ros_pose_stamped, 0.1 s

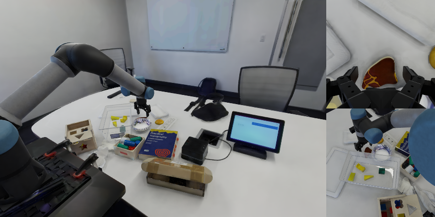R 782 75 41, -1 1 -100, -2 -100 -1, 80. Camera -59 -619 656, 76 46 -47, 50 -86 -3
pose: {position: {x: 0.7821, y: 0.0755, z: 0.0414}, orientation: {x: -1.000, y: 0.008, z: 0.004, w: 0.003}}
gripper: {position: 0.0804}

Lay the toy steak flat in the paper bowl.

pose: {position: {x: 0.7820, y: 0.0755, z: 0.0382}, orientation: {x: -1.000, y: 0.009, z: 0.003, w: 0.003}}
gripper: {position: 0.0808}
